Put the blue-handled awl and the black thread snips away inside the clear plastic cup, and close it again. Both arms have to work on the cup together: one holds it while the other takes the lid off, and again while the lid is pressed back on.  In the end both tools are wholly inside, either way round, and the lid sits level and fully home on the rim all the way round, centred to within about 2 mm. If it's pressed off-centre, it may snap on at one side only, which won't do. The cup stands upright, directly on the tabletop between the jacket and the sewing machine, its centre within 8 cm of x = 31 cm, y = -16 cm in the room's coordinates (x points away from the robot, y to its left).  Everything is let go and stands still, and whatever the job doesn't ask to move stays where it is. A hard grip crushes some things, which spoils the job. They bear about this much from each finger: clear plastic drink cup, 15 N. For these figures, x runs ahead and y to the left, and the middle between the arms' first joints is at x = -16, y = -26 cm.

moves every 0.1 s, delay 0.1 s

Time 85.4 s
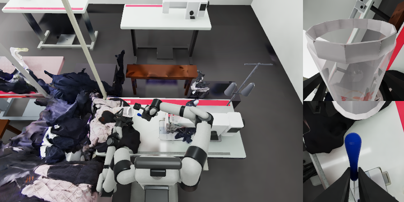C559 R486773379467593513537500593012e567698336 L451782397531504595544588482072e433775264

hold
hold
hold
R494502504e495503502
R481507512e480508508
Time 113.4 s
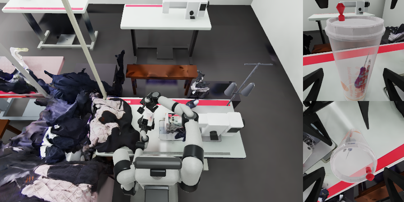C559 R495788404501600500424501566088e551704340 L494808396527510596596501473089e467783267

R499493500 L499490496
R498493500 L499490496
R498494499 L500490497
R498493499 L500490497
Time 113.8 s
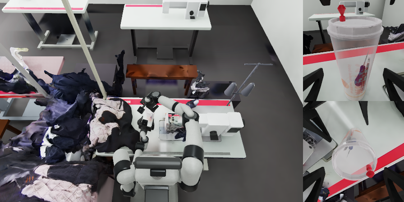C559 R496787404502600500424501566088e552703340 L494808395527510596596501473089e466783265

R498493499 L499490497
R498493500 L499490496
R498493500 L499491496e491499496
R497493500 L499490496e490499497
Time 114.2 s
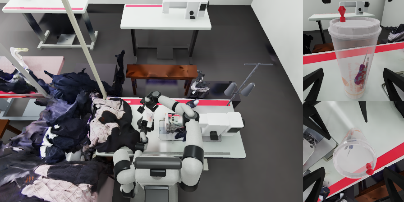C559 R496785404502600500424501566088e552702340 L493807393527510596596501472089e465783263

R497493500 L499491498
R497495500 L498488501
R497496499 L499489502
R497496499 L499490502
